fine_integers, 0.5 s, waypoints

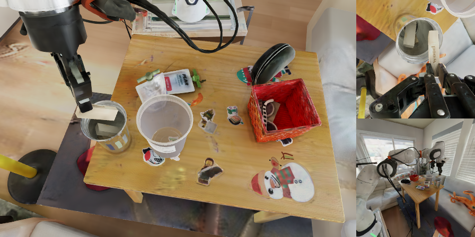R 769 -240 200, 34 0 -94, 79 55 28, 15. Camera 989 -67 557, -46 0 -89, 1 100 -1
76866,-23961,20029,13455,24876,2275,1450

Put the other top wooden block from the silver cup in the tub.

78260,-13195,23263,7280,27011,-1161,0
